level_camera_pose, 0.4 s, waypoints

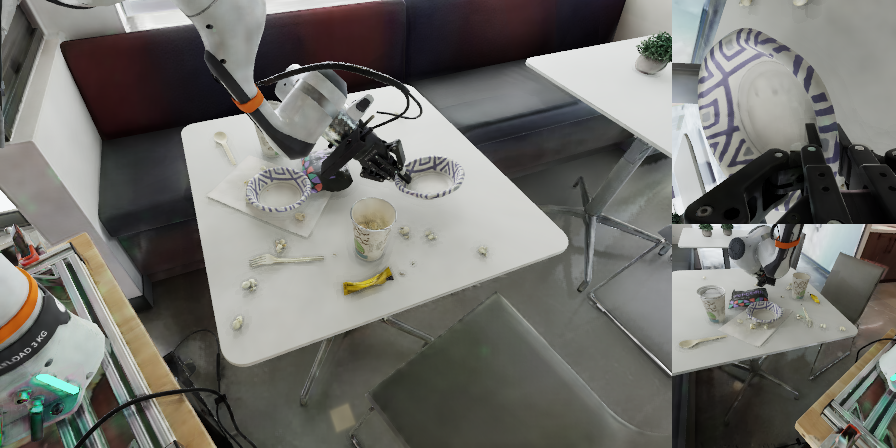R 164 570 643, 78 57 -26, -54 82 18, 14. Camera 624, 1 75 66, 100 -1 0
R541643411578557474446582518014

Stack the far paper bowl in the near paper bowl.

R518622410574565483436576513014
